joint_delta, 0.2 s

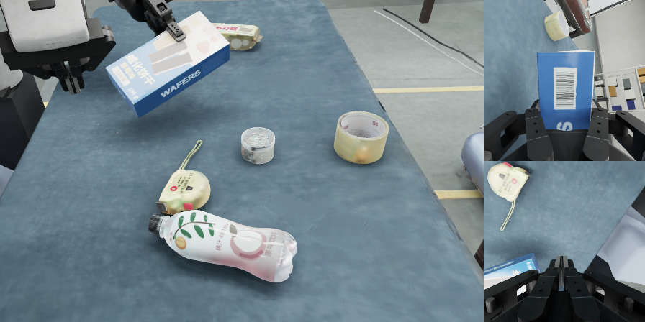R joints 5 -26 -3 -156 26 120 14, 335 -157 224, -13 40 -91, -95 -31 0, 1. L joints 3 2 -2 -157 -117 123 42, 455 114 145, 56 -73 -38, -1 -47 88, 46. Camera 524 -667 506, 5 76 -65, 100 -7 0

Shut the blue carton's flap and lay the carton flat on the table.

R500500500500501500500499 L549669525520440240649460
